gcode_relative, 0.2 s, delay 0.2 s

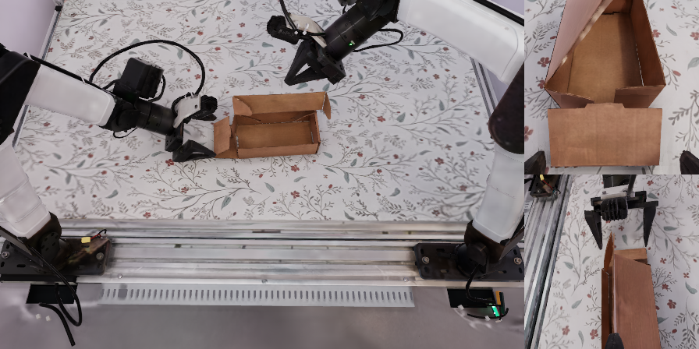R 288 -46 206, -18 69 -70, 98 8 -18, 0. L 267 118 42, 4 -83 -56, -100 -6 2, 94. Camera -179 13 750, 45 -1 -90, 1 -100 2

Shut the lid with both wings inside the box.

T2 G91 G1 X0.8 Y-4.2 Z-2.7 A-0.1 B-0.2 C0.0 S94.6
